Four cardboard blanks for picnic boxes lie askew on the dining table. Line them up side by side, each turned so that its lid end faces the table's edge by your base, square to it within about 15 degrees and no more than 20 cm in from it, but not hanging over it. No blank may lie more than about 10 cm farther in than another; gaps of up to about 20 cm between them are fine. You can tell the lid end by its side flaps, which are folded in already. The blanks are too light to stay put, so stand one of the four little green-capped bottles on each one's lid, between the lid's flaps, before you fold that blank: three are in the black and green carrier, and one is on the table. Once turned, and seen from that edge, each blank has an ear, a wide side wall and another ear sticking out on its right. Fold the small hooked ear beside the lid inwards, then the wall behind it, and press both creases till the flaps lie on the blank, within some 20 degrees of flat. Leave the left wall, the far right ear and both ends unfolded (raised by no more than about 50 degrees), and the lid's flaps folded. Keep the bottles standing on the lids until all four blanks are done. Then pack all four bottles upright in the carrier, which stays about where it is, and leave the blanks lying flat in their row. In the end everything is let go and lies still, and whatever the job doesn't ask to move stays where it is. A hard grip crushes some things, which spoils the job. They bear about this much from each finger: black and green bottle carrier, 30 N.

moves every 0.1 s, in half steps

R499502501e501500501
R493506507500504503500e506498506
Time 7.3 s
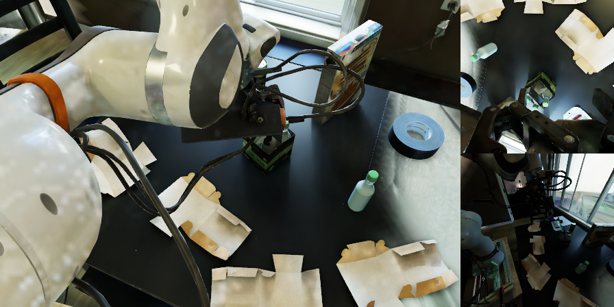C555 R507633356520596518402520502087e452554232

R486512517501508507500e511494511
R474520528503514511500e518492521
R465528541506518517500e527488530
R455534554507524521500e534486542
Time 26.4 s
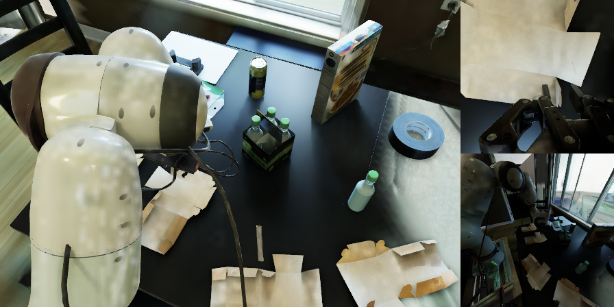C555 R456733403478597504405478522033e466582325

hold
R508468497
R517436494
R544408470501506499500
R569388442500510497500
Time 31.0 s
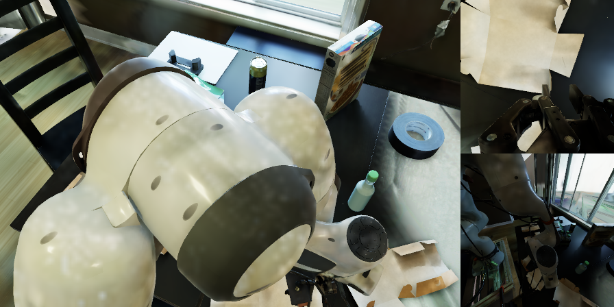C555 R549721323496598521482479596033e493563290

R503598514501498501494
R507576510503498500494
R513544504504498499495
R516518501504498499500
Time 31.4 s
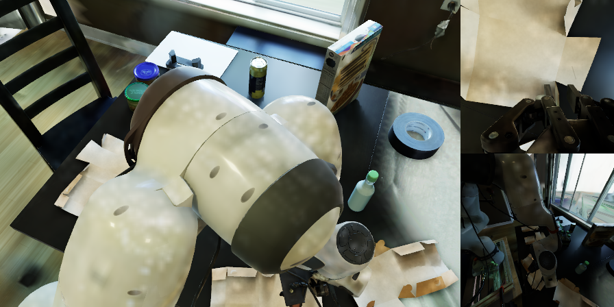C555 R548735325495598519482480596027e501572297

R514504500507498499472
R511496500507498499473
R507496499507498499477
R504496499506498500487
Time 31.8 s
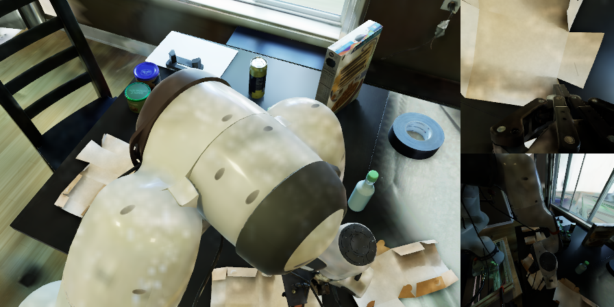C555 R549735325495598520482480596003e502573297

hold
hold
R491492525503484500500
R480486551503472500497
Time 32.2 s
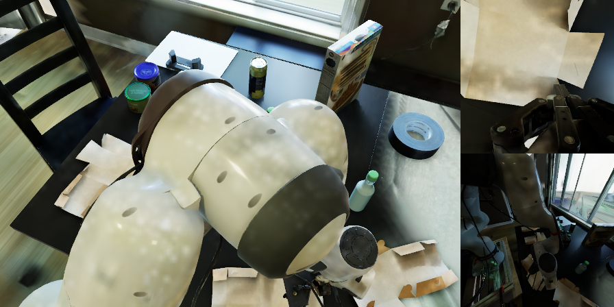C555 R550735326495598521480478595002e502573297

R462486583501458501497
R449488602500446500497
R435492616499438501497
R425496620497432500497
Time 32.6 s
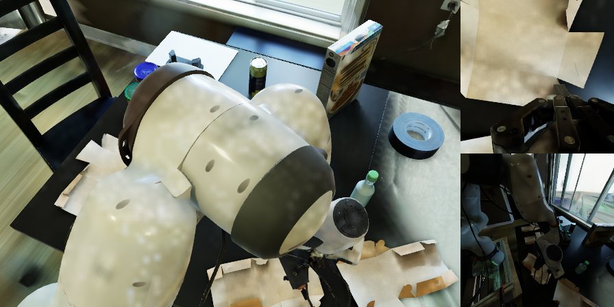C555 R543733341490597521456476587002e498573301

R418500619496428501497
R415504616494424500497
R412508610494424500497
R412510607494422500497
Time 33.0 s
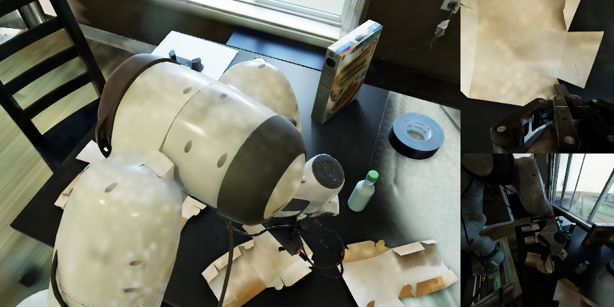C555 R530732360483597517428476565002e492574307

R412512596494424500497
R415512588494426500497
R425512572494432500497
R431512561494436497497
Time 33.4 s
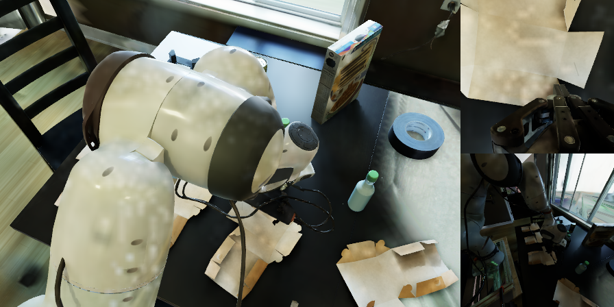C555 R517732374479597510410476536002e488576313

R456510535494456497497
R477510514493472499497
R493510499493484499497
R500508492494490500497
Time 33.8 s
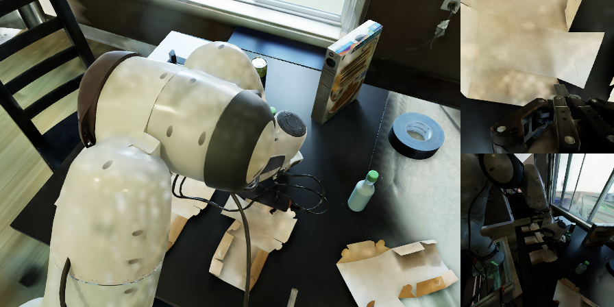C555 R512732379478597508406477524002e486578315

R501506490493492499497
R501506490493494499497
R501504493494496500497
R499504496
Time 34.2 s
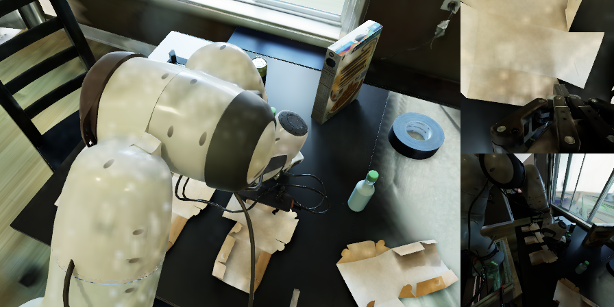C555 R513733378478597506405477521002e486578315

R497502500
hold
hold
hold
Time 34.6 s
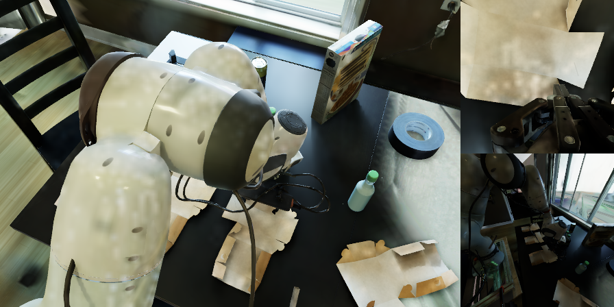C555 R513733378478597505405477520002e486578316

hold
hold
hold
hold
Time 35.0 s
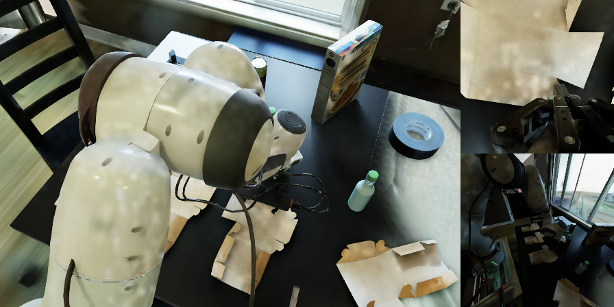C555 R513733378478597504405477522002e485578316

hold
hold
R500500500500500500531
R500500500500500500531
R500498500500500500528
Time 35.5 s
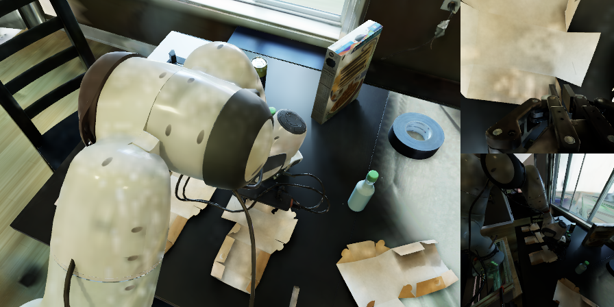C555 R513733378478597504405478522020e485578316

R500498500500500500518
R500498500500500500509
R500500500
R507468496
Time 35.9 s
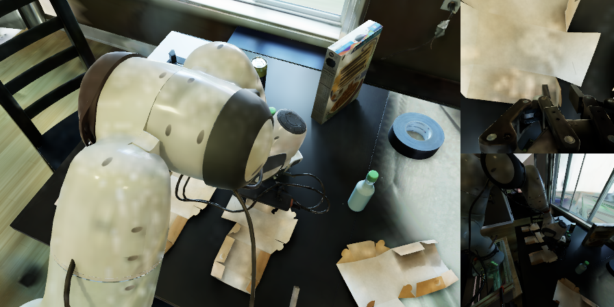C555 R513733378478597504405478522033e485578316

R516436493
R541406470501488496500
R561382448501476493500
R586398405503448489500
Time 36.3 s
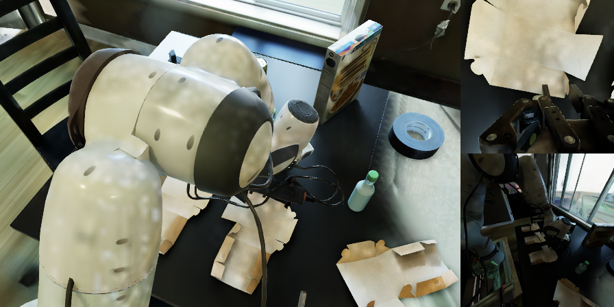C555 R521724375481598502403481515033e485573311

R601422369503420486500
R608458350504398487500
R608486345503386489500
R605498353503378492500
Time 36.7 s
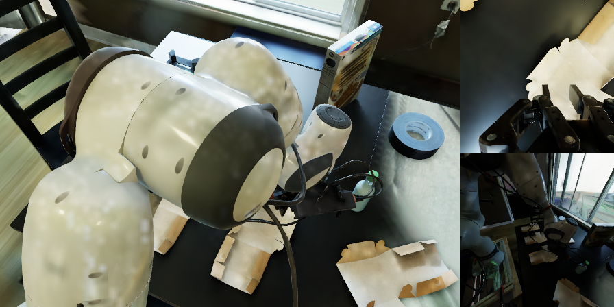C555 R539717354489599494406488469033e488568302

R606500363501374493500
R608498373500372494500
R608494379499372496500
R608494381499372499500
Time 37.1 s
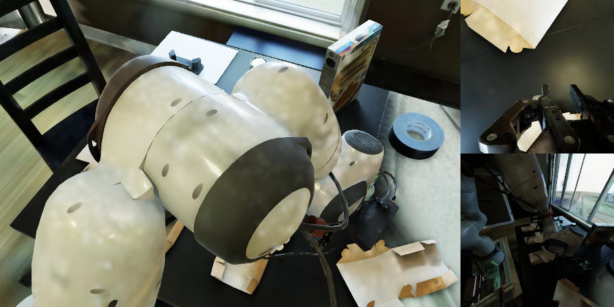C555 R558718333497599486441487420033e494567296

R609494383496372501500
R609496383492372503500
R612498386490372504500
R598502405490380507500
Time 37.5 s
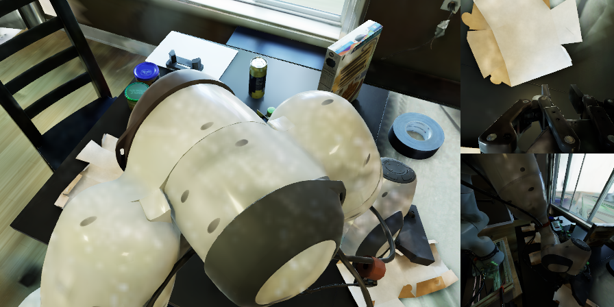C555 R575717313506598480499480402033e500567290

R586504425489388508500
R548508472493416510500
R516510510499440510500e527506470
R497510531504462507500e520504477
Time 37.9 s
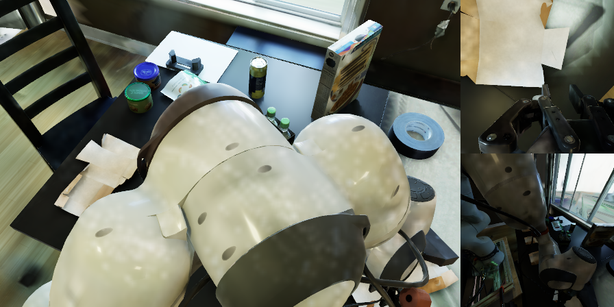C555 R582716305510597477536475410033e504568286

R493508530506476506500
R499506518504484504500
R500504514506488503500
R499504513504490501500
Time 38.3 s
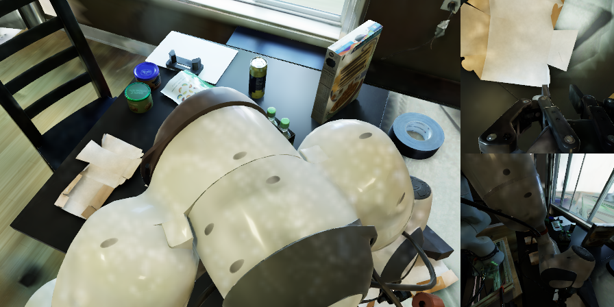C555 R582717306510597478541476412033e505568284

R499504513504492501500
R500504511504494501500
R501502507
R503502506
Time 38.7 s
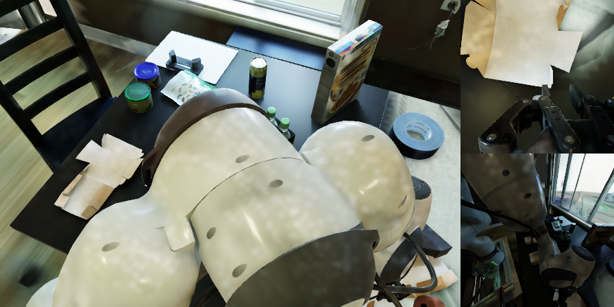C555 R582717307510597479544477413033e505568284

R501502504
R500502503
R497504503
R497502503
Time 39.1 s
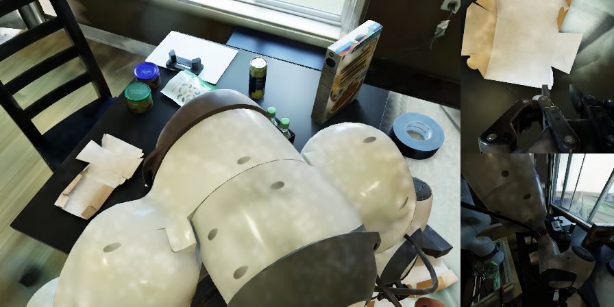C555 R582717307511597480545477413033e505568284

hold
hold
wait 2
R503528494
R506556489
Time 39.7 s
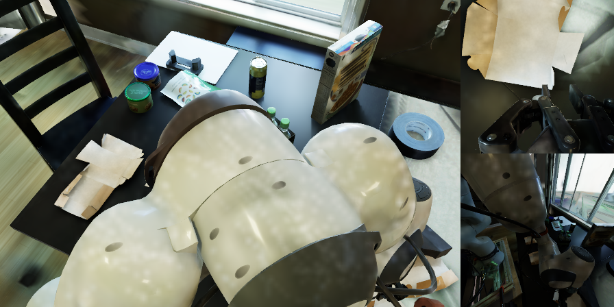C555 R582718308510598481544478413033e506570284

R511586480
R516606473e572568504
R520592475497500500494e568562494
R523568477499500499494
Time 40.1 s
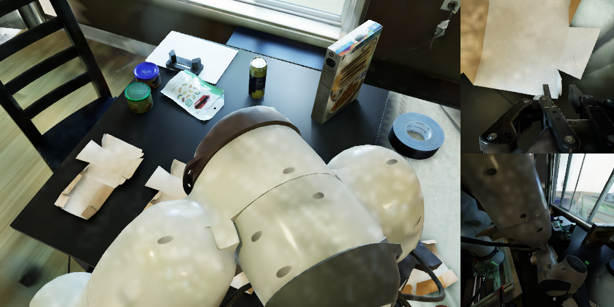C555 R582731304509598481546479413029e513576285

R521538490499502496495
R516514501
R508500506499500496472e510504484
R506496506499500496473e509500480
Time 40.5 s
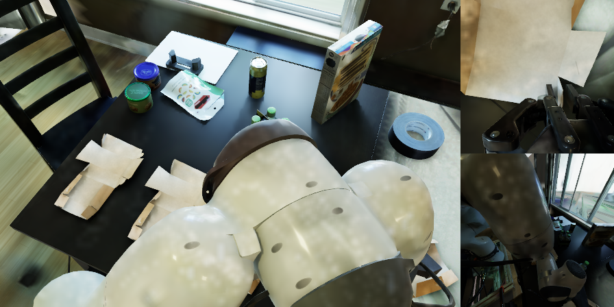C555 R583735304509598482546480414018e517580284

R504496499497502497477
R506496492496502499487
R504496490496502499500
R501498493
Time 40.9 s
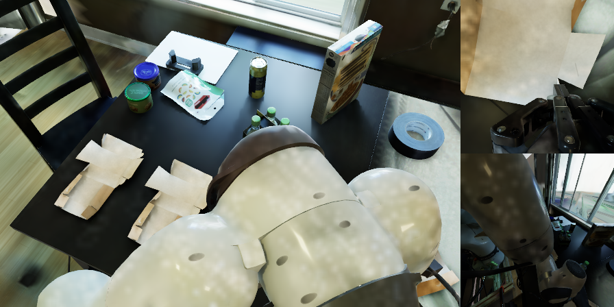C555 R584735304510598482546479413002e518580282

R479492510496520499500
R458488525497538500497e486486506
R435486548497558500497e477484520
R421484565497572500497
